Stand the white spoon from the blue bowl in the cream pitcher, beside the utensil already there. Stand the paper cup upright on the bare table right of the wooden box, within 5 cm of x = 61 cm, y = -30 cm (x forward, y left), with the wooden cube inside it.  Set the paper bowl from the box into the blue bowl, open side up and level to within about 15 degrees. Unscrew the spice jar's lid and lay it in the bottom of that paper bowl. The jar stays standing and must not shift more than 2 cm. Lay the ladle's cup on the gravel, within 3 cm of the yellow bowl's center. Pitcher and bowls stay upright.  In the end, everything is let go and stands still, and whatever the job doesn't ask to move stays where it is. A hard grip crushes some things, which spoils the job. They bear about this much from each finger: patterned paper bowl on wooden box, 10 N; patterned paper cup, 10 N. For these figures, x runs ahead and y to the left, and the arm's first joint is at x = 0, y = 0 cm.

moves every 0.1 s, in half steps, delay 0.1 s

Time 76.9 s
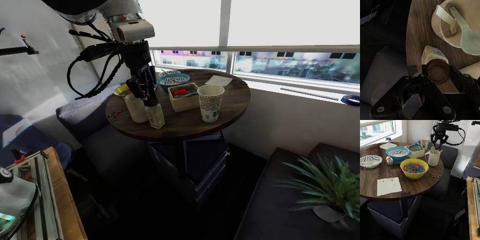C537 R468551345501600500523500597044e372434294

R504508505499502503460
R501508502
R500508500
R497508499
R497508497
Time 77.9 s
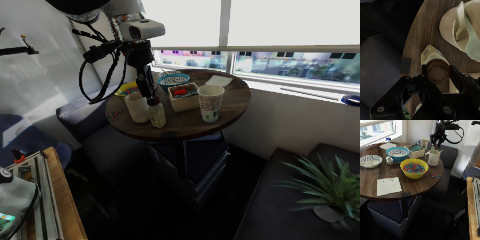C537 R470551346500600501481499598044e372434295

R495506498498350501490
R496506500498348501490
R496506500498346501490
R494506501498344501490
R492506501498344501490
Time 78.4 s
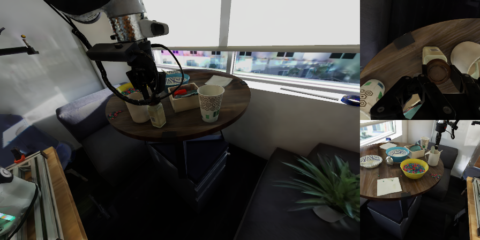C537 R470551346500600501414500551044e373434295

R492506501498388501490
R490506502498432501490
R489488500498468501490
R490470498499484503490
R490470498499492503490
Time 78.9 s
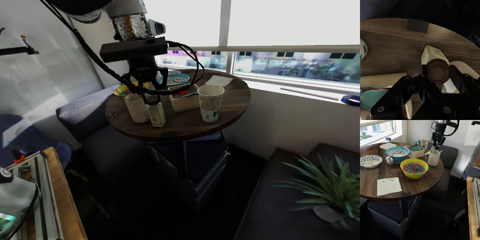C537 R470551346500600501401501488044e373435296

R492472497
R493474499
R493474499
R493476499
R495476498
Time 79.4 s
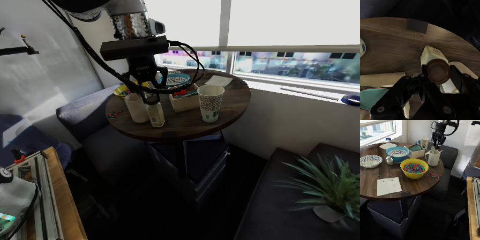C537 R470550346499600500401499486044e373435295

R495476498
R497480497
R497488497
R498496496
hold
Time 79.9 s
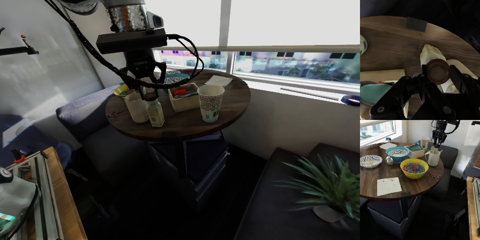C537 R469546346499600501401499485044e372434294

R499506498
R497506499
R498506501
R500506500
hold
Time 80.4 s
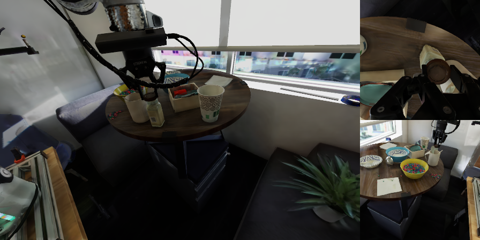C537 R469547346499600500401499484044e372434293

hold
hold
hold
R503500501
R506474513
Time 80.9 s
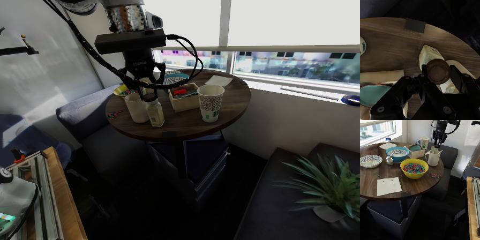C537 R469547346499600500401499485044e372434293

R509446525
R512434552
R512430571
R511440578
R513460588
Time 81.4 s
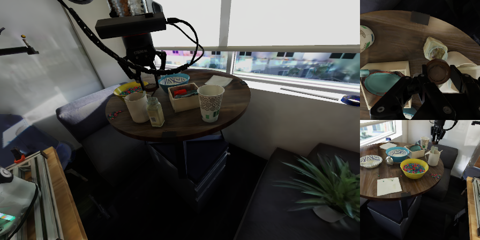C537 R470539352501600501401501485044e372434294

R518476595498502505490
R520490599498504505490
R524498603498504505490
R524502608498502505490
R523502606498502505490
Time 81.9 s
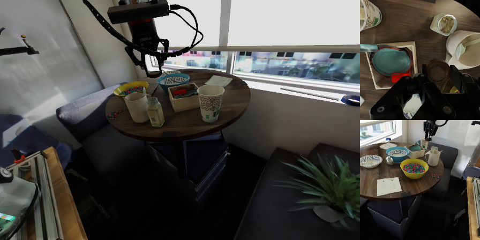C537 R473535368502600501401502486044e374436303

R524502608499502507490
R524504608499502507490
R523506606499502507490
R523514606501502506490
R522520608501502506490
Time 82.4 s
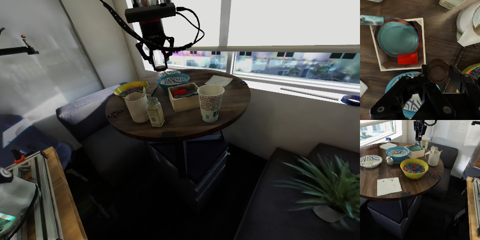C537 R476535385502600500401502487044e379441317

R522522604501502506490
R522532604501502506490
R523540601501502506490
R523544597501502508490
R522554593501500508490
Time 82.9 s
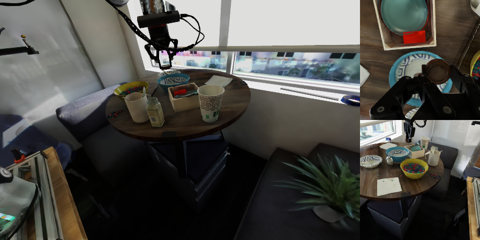C537 R479539402503600500401503488044e384449329

R523560592501500508490
R521562587501502508490
R515574574501502508490
R512586562501500508490
R510576546502500510490
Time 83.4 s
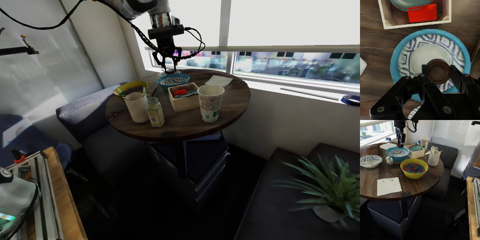C537 R482548415503600499401503488044e389458339

R508576534504500509490
R509576525505500507490
R506570519507500506490
R503566516507500506490
R500554515507500506490
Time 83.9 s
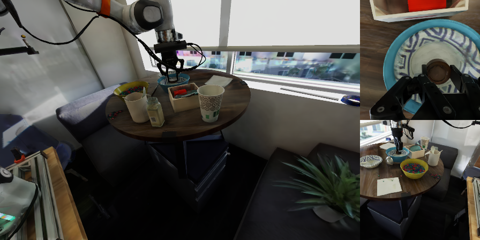C537 R483562418502600496401502488044e393466345

R498544514508500508490
R497530512510500507490
R497518512510500507490
R496512511508500508514
R493510510508500508511
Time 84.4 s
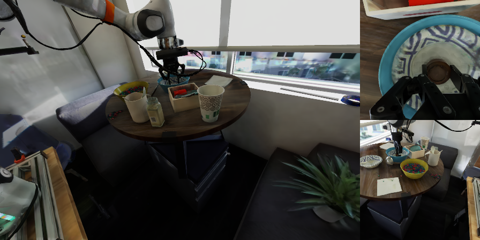C537 R484568419503600497401502488044e394469346

R493510510508500508511
R493510510508500508500
R496508506507500506500
R500506504
R499504503
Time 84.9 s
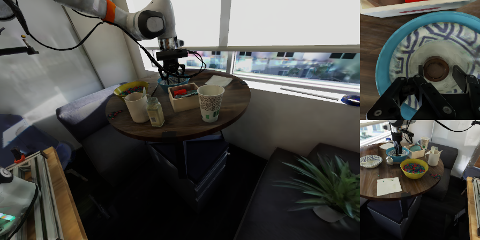C537 R483568420500600499400500490055e395469346

R499504503
hold
hold
hold
R501468497
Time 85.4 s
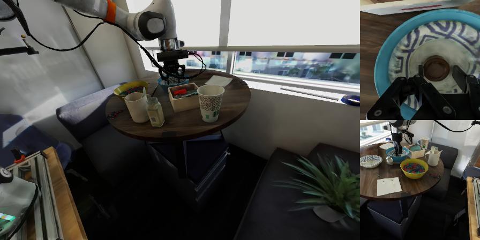C537 R483569420499600500401499489055e395469345

R501438497
R489408500498502496500
R476386500496504495500
R450400500493512484491
R428422501488522473491
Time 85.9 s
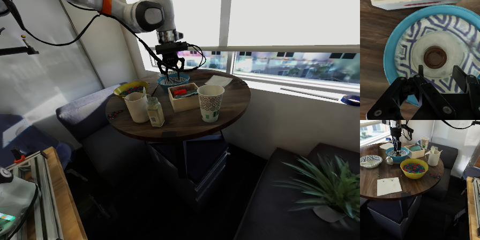C537 R483561423501600503401501488055e394467344

R405452503487530466487
R392472504487532462494
R414486494491526471495
R418486488493528468493
R425482485494530466493
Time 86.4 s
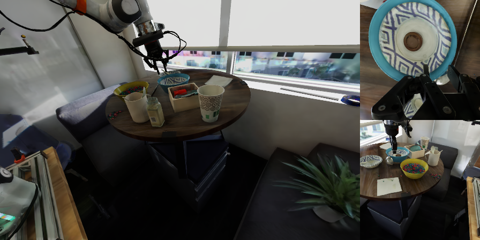C537 R469552429518598497402518499039e380457343

R444480481496526471495
R434478490497526469493
R438478493497526469493
R448480490496524471495
R451488493498524470495
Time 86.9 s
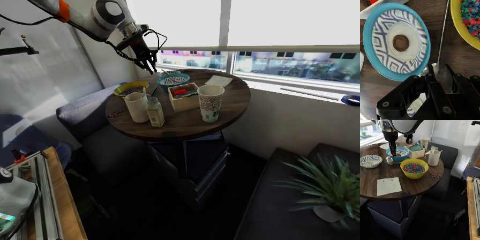C537 R456550431535593490408536511025e369453342

R462496488497522473495
R474496485498520477495
R492502482499516483500
R508504479499512487500
R519506478498510490500
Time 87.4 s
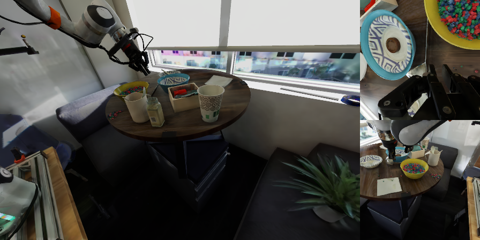C537 R448552432543589486413545518020e363452343

R524506481498508490500
R523504488500506489500
R522506490500506489500
R522508490500506491500
R520504491500506491500
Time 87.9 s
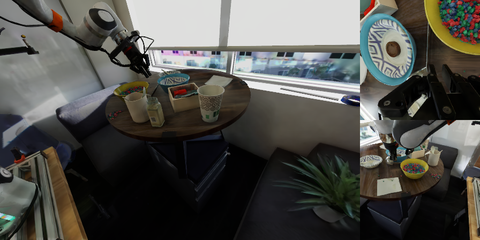C537 R449555430544589485413546519020e363453343

R518500492500506491500
R516496493500506491500
R515492494500506491500
R515492494500506491500
R515490494500506491500
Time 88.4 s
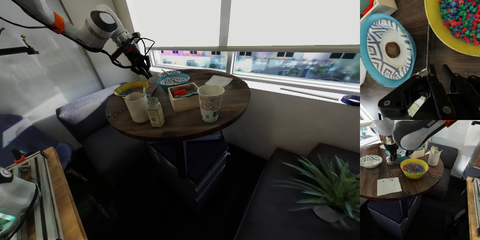C537 R450556430545588485414547519020e364453344

R513492494501504493500
R507494495
R503496497
hold
R496498500
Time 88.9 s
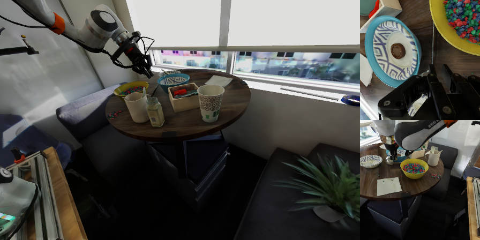C537 R452555429547587484416550521020e364453344

R496500500
R496498500
hold
hold
hold
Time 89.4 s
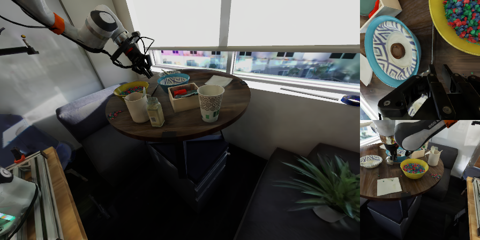C537 R452555429547587484416550521020e363453344

hold
R510520493
R520538491
R520540491
R527546492
R529546496
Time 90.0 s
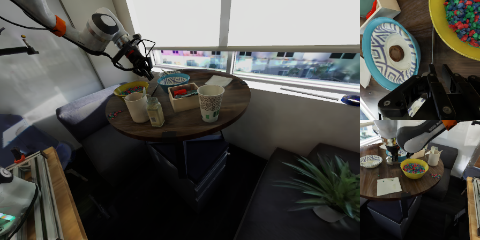C537 R453558428547587484416550521020e364454344

R528544499
R525542502
R521536504
R518532505
R516530506
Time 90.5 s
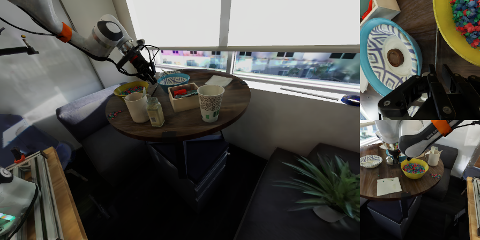C537 R457564426548586484416551521020e365456347

R512526508
R512526508
R512528508
R512526508
R510522507
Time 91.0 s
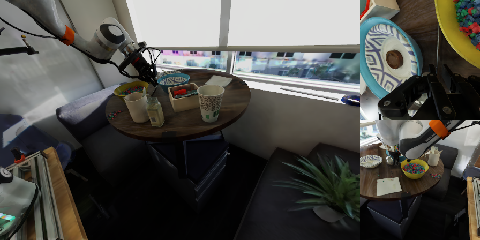C537 R458567426548586484416551521020e366457348

R508518508
R506514508
R504514509
R504514509
R506512508
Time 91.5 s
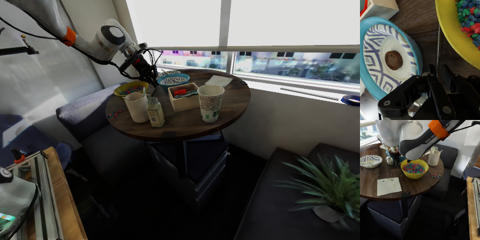C537 R459568425548586484416551521020e366458348

R506508508
R504504509
R501500508
R500498504
hold
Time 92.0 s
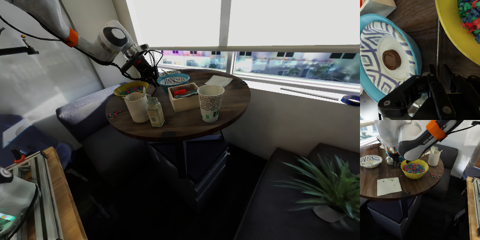C537 R459569426547587484416550522020e367459349

hold
R498498496
R500498496
R500498496
R500498496
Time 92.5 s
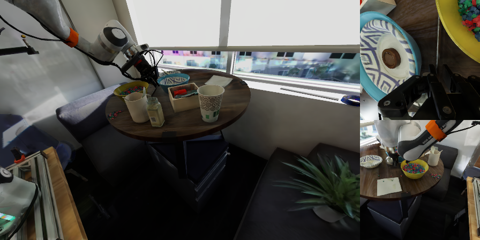C537 R459569427547587485416550521020e367459349

R498498496
R498498496
hold
hold
hold
hold
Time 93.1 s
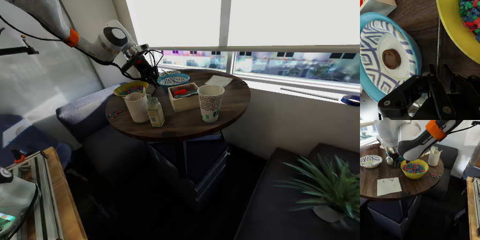C537 R460569427547587484416550521020e367459349

R499498498500500500480
R497498499500500500480
R497498499500500500483
R499498498500500500493
R498498501500500500493
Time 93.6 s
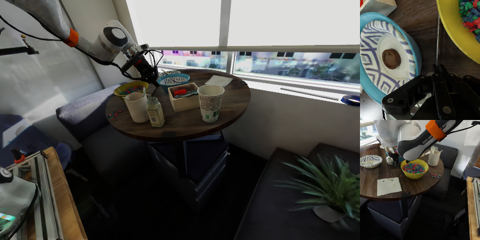C537 R460569427547587484416550521007e367459349

R498498501500500500493
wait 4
R493490505498492501493
R487482510496484502493
R485464511492482501493
R485448511487482501500
R491422504483488501500
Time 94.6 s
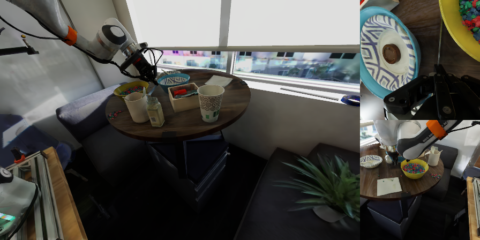C537 R458567428547587485414549515002e367458348

R498400501478492501500
R504382498476498500500
R504370500475502498498
R487396482479506496498
R470426463481508496498
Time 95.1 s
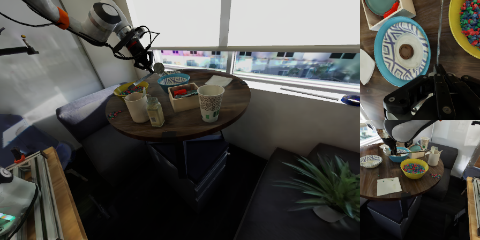C537 R455548427544586474412548508002e366455345

R459454446482510493498
R449476435482510493498
R443488427485512491498
R438496420487514490498
R456500436491512491498
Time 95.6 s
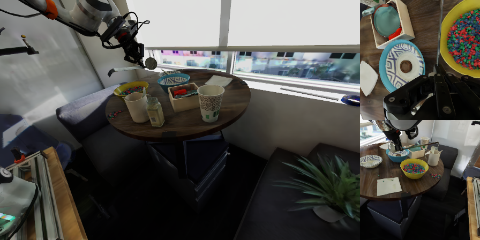C537 R447540420542583463412547506002e364452342

R456504436492512492498
R454508431491512491498
R446510423490514491498
R458508440493510490498
R460514445495510489498
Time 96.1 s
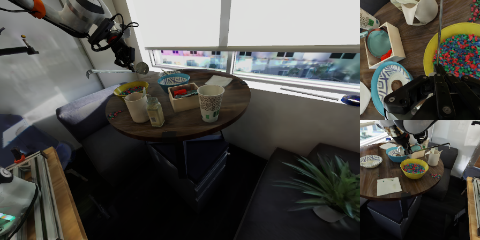C537 R436541408539579452413548509002e361448337

R467518449495508489498
R468522448495508489498
R473522453496506491498
R479518461498506490498
R485514467500506489498
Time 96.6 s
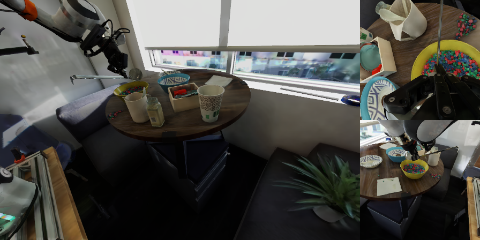C537 R428545400536577447413548510002e360445334

R490512472500506489498
R494510476500504489498
R496508480500504489498
R496508482500504489498
R496506482500504489498
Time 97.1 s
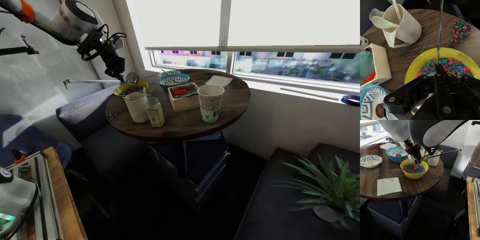C537 R425547396535576445413549511002e359445333

R497506484500504489498
R501504487501502488498
R502502490501502488498
R506498493502502490498
R507498495502500490498
